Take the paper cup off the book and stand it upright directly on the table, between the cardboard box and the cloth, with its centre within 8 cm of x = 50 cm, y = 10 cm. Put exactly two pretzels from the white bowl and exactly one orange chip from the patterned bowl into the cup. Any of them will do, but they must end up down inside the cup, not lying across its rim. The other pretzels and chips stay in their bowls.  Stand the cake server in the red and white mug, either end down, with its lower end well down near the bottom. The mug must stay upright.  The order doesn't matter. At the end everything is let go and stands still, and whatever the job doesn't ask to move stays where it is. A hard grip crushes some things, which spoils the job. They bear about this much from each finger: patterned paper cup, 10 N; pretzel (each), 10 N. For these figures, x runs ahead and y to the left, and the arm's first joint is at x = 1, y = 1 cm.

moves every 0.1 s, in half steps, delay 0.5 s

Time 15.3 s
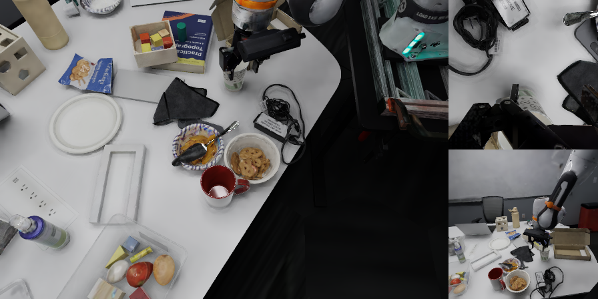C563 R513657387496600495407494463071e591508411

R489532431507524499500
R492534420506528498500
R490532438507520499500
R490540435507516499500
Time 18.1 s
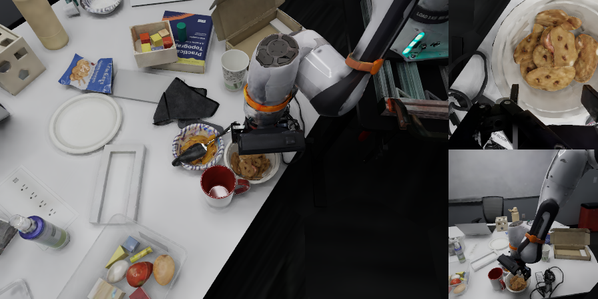C563 R521677344501600500400501495071e585525385

R493508498
R496502501
R497496503
R500494503
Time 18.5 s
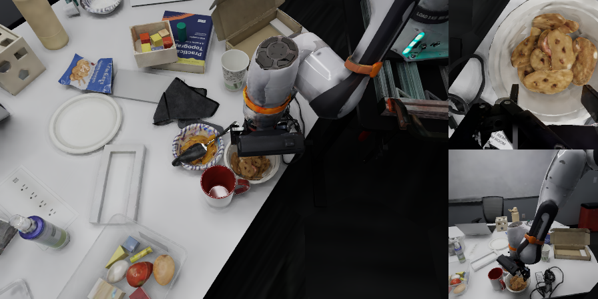C563 R520678342500600500400500496071e584526384

R501496502
R504496502
R504496502
R504496502
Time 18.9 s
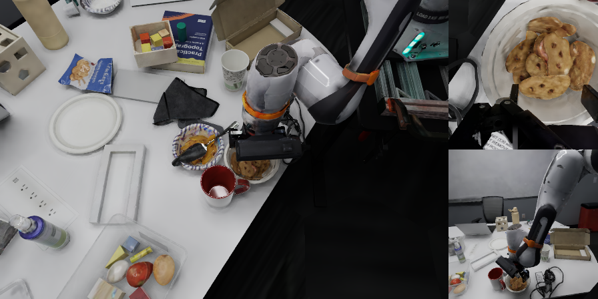C563 R518680342498600500400498496071e584528382

R504496502
R504496502
R504496502
R504496502
R504496502
R504496502
R504496502
R504498502
R504498502
R504500502
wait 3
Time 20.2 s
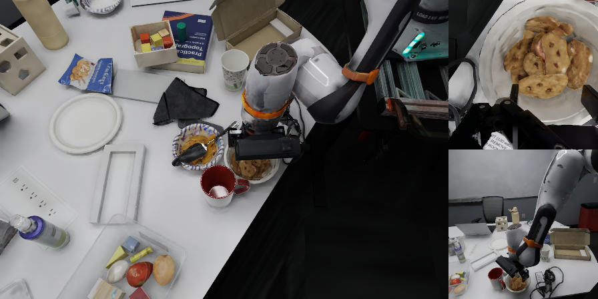C563 R518680342498600500400498496071e584528382

hold
R502512499
R501524502
R501534502
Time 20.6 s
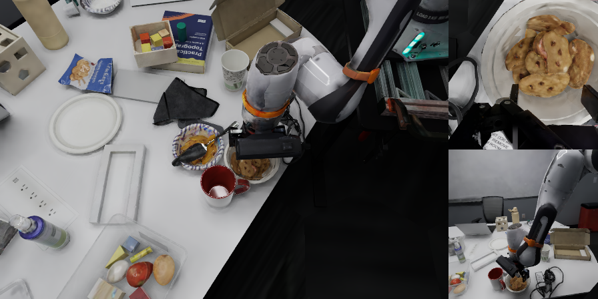C563 R519679342498600500400498496071e584528382

R498542501498502501500
R493540498
R490540498
R488538495
R486538493
R485532492
R484532493
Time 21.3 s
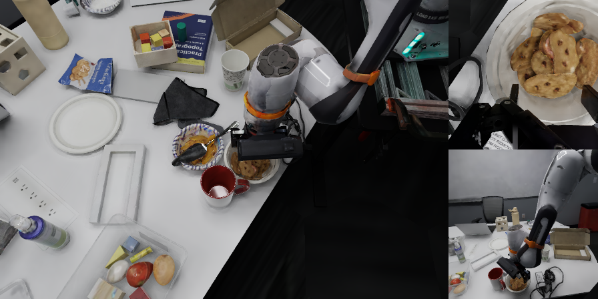C563 R520682343499600501400499496071e584528382

R482532491
R482534491
R482534491
R482532491
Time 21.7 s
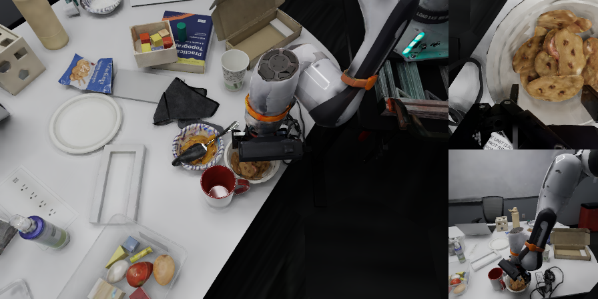C563 R521685343499600501400499497071e583530381

R482528491
R482524491
R482520491
R482520491
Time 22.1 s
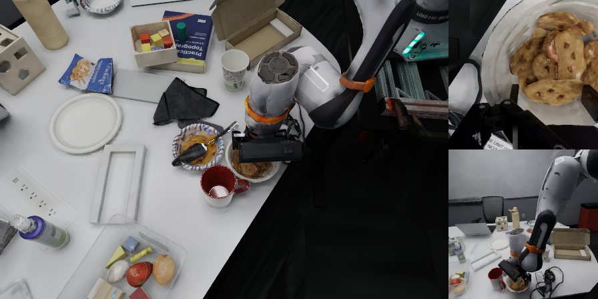C563 R521686343499600501400499497071e582531380

R485518492
R489514493
R495508497
hold
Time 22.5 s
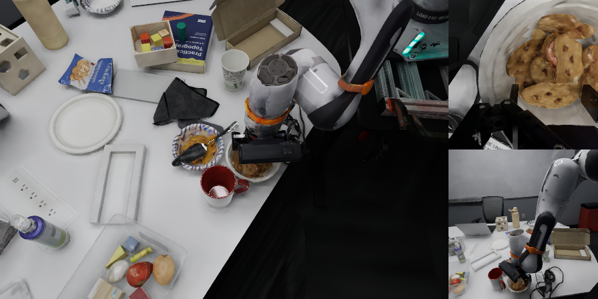C563 R521688343499600501400499497071e582533380

hold
R500496500
R501496502
R501496502
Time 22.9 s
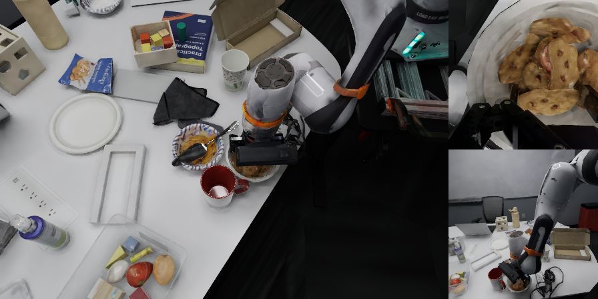C563 R519690342498600500400498497071e580535379

R501496502
R501496502
R501496502
R501496502
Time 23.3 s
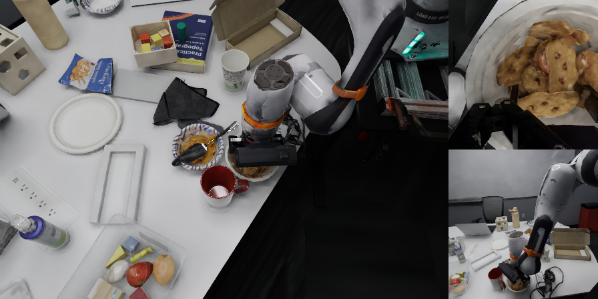C563 R519690342498600500400498497071e580535379

R501496502
R501496502
R501496502
R501496502
R501496502
R501496502
R503498503
R503498503
R503498503
R503500503
R504500502502500499494
R504500502502500499494
R504500502
R504500502
R504500502
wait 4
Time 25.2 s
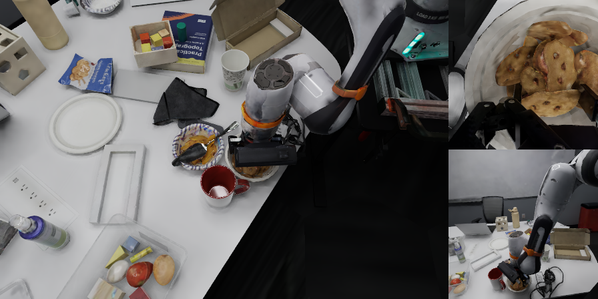C563 R519690342498600500400498497064e580535379

hold
hold
hold
hold
hold
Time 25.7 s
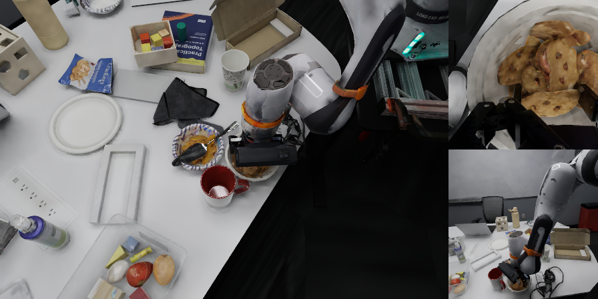C563 R519690342499600500400499497064e580535379

R500500500500500500506
R498500501500500500506
hold
hold
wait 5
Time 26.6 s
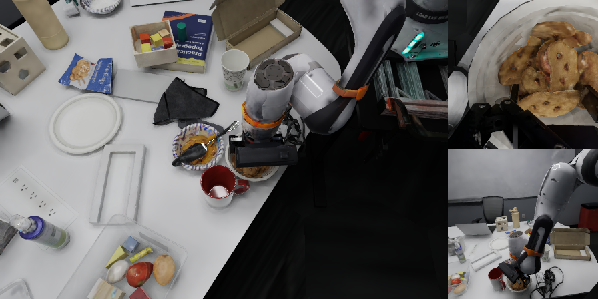C563 R519690342499600500400499497071e580535379

hold
hold
hold
hold
hold
R500500500500500500493
R500500500500500500493
R500500500500500500495
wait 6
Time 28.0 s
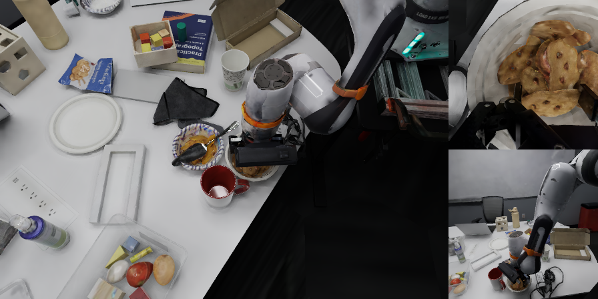C563 R519690342499600500400499497064e581534380

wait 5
R500484500
R500470500
R500436500
R501406502
R503388519493488498500
R503382537489478496500
R504404560482468491500
R504430576477462488500
R502452580476458487500
R499466579474456488500
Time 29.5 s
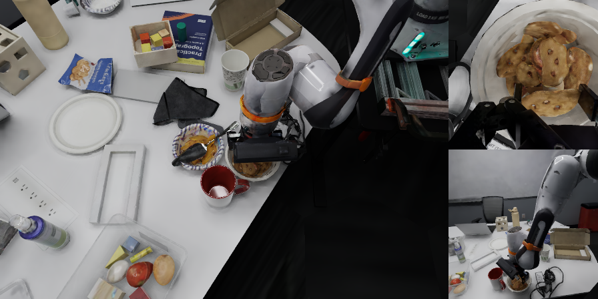C563 R518682342499600500400499496064e582530382

R498472572474456488500
R499472567473456489500
R496472566473456489500
R494470568473456489500
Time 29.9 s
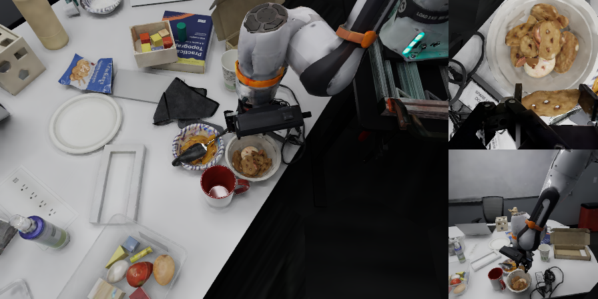C563 R517667351505599491403502478064e584519395

R490472574474458491500
R484474577475462492500
R480480564479470494500
R477488566483476496500
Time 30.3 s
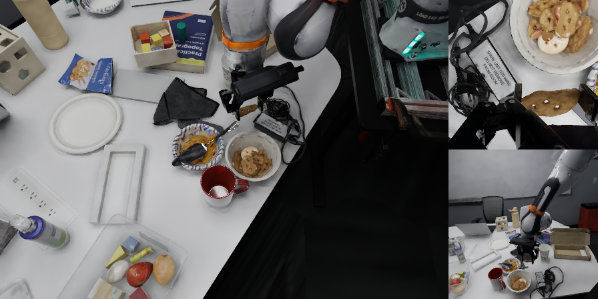C563 R516664362513597482409505458064e582516407

R476494568486480496500
R475498576486482496500
R477502556490488498500
R475512563496494498500
